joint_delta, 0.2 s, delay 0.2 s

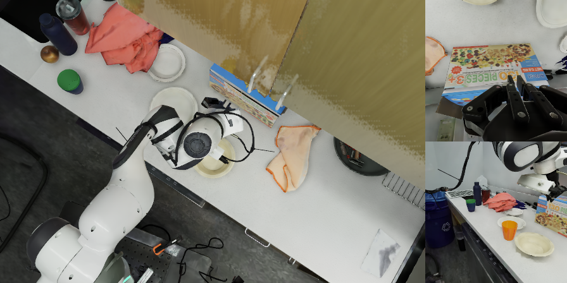R joints -31 8 16 -123 26 166 -25, 666 -189 197, 60 -3 -80, 21 97 12, 13. Camera 295 -286 1460, 19 7 -98, 36 -93 0

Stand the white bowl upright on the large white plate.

R390441467439776264291514
